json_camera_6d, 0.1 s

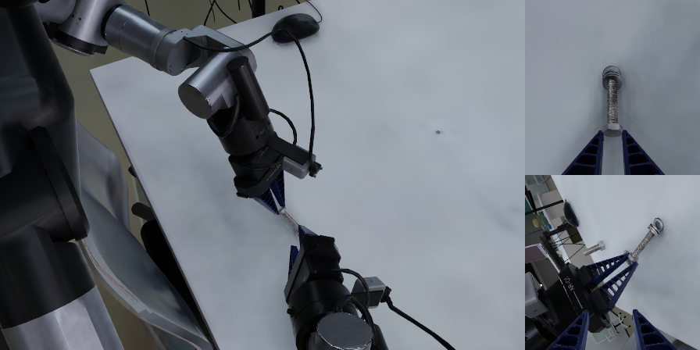R 57 102 1069, -5 -47 88, -28 86 44, 37. L 29 56 1207, 37 74 56, -55 66 -51, 18. Camera 1038, 0 -61 -79
{"right": {"position": [0.057, 0.102, 1.069], "rotation": [0.960, 0.221, 0.172, -0.275, 0.857, 0.436], "gripper": 0.037}, "left": {"position": [0.029, 0.056, 1.207], "rotation": [0.753, 0.119, -0.647, -0.545, 0.663, -0.513], "gripper": 0.018}}

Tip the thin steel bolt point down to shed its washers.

{"right": {"position": [0.057, 0.103, 1.070], "rotation": [0.960, 0.222, 0.172, -0.276, 0.858, 0.433], "gripper": 0.038}, "left": {"position": [0.037, 0.053, 1.198], "rotation": [0.798, 0.230, -0.557, -0.546, 0.667, -0.507], "gripper": 0.000}}
